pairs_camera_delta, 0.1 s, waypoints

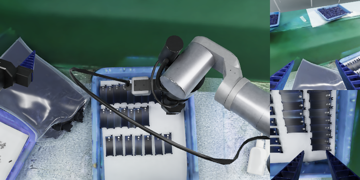R 82 16 1145, -18 24 95, -1 -97 24, 56. L -270 -95 943, 28 -63 73, 94 32 -9, 103. Camera 1156, 0 -25 -97

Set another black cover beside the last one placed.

R: position x=-1 y=+63 z=-16 rotation rx=+0.1 ry=-0.2 rz=-1.0 grip=-1
